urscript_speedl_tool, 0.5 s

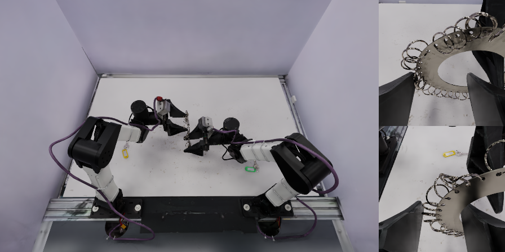R -14 701 339, -100 7 -3, -3 2 100, 46. L -23 692 439, 100 0 5, 5 -1 -100, 64. Camera 851, 0 86 52, 100 0 0

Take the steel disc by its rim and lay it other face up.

speedl(in_tool([0.000, 0.000, 0.000, 0.00, 0.00, 0.00]), a=5) # right
rq_move(252) # right
speedl(in_tool([-0.001, 0.004, 0.002, -0.03, 0.00, 0.00]), a=5) # left
rq_move(63) # left
